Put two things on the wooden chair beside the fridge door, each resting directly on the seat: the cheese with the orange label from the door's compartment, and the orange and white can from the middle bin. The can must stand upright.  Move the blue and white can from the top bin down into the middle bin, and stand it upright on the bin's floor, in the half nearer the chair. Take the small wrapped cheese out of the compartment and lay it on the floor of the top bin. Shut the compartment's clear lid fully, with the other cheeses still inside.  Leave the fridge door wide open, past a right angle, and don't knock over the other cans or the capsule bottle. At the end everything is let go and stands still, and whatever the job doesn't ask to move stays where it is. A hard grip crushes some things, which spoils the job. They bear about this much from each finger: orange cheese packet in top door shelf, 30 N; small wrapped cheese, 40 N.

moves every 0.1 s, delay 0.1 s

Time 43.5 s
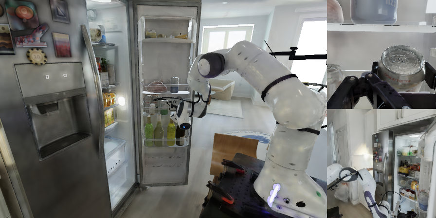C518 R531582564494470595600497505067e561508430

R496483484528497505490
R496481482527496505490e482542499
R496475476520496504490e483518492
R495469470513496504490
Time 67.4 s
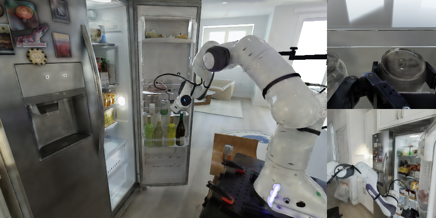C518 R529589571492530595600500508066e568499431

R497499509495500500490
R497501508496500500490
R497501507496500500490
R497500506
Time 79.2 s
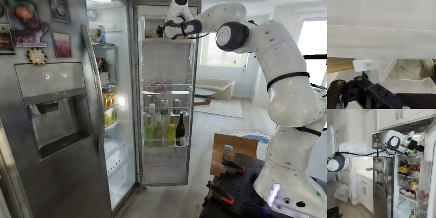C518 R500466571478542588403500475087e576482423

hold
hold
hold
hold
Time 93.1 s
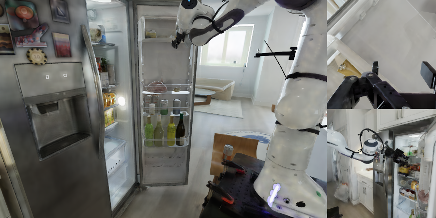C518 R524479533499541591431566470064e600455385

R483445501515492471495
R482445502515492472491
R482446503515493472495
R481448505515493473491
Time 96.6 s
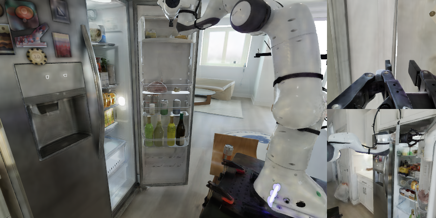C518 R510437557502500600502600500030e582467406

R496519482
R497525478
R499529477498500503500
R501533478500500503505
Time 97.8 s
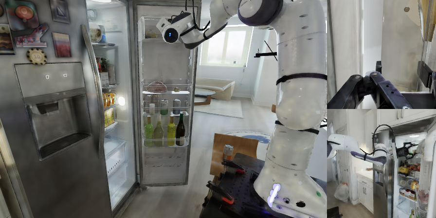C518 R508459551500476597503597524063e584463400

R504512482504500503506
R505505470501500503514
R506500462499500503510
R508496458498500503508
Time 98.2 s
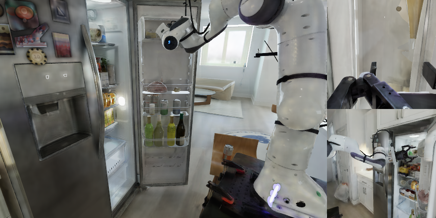C518 R507462547500475597503597525078e585462397

R510497466498501503500
R512500469498501502510
R512502473497502502510
R510503475497502501507
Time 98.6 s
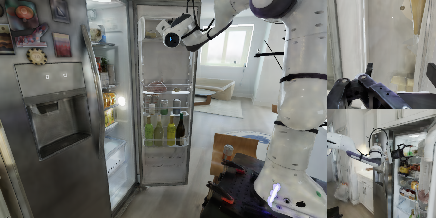C518 R508461540499476597501597524088e588459392

R509503477497503501500
R509503479498503501500
R509503481498503502500
R509503482498502502500
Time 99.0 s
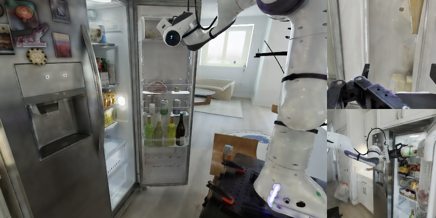C518 R508461535499477597501597523088e591457390

R509502482498502501500
R508502484498502501500
R508502486498503501500
R508502489498503501500
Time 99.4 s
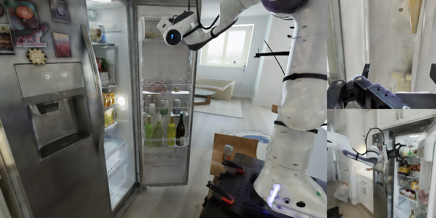C518 R509461533499478598501598522088e592457388

R507502491498503501500
R507502492499502501500
R507502493
R506502494
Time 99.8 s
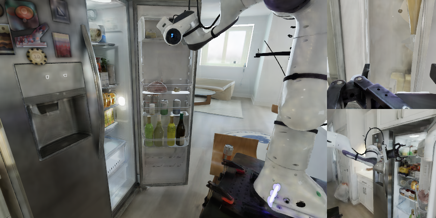C518 R509461532500479598501598521088e593456387

R505501496
R503500498
hold
hold
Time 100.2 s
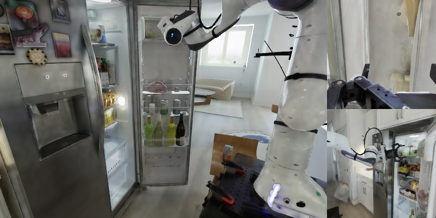C518 R511461530501479598501598521088e594456386

hold
hold
hold
hold
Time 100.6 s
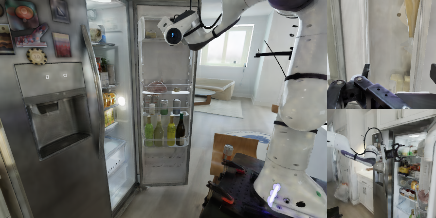C518 R511461530501479598501598521088e594456386

hold
hold
hold
hold
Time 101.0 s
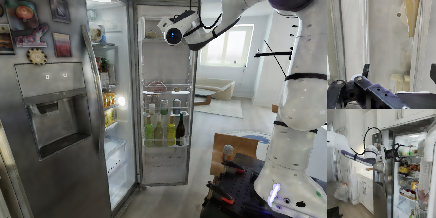C518 R511461530501479598501598521088e594456386

hold
hold
hold
hold
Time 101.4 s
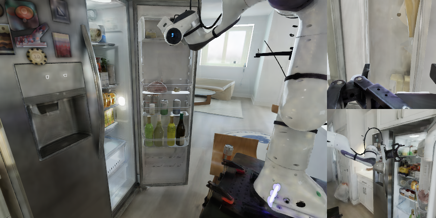C518 R511461530501479598501598521088e594456386

hold
hold
hold
hold
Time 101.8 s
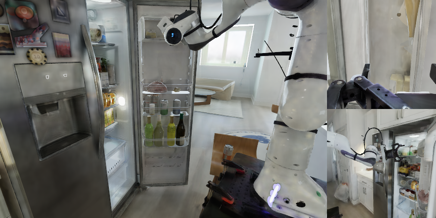C518 R511461530501479598501598521088e594456386

done
